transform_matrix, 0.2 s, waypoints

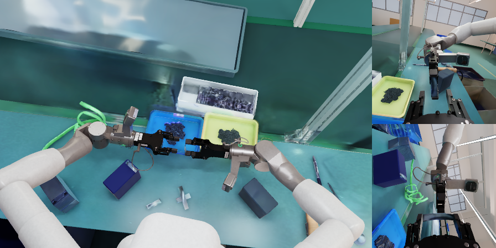R 410 -5 223, 2 100 -3, 25 2 97, 59. L 412 45 231, -4 -100 -2, -97 3 24, 42. Camera 19 -13 1245, 42 3 -91, 10 -99 2
right matrix: -0.968 0.251 0.021 0.410 0.028 0.023 0.999 -0.005 0.251 0.968 -0.029 0.223; gripper: 0.059
left matrix: 0.241 -0.970 -0.041 0.412 -0.032 0.034 -0.999 0.045 0.970 0.242 -0.023 0.231; gripper: 0.042

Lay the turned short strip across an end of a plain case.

right matrix: -0.966 0.257 0.031 0.410 0.030 -0.009 1.000 0.010 0.257 0.966 0.001 0.228; gripper: 0.040
left matrix: 0.260 -0.965 -0.032 0.409 -0.012 0.030 -0.999 0.029 0.966 0.260 -0.004 0.228
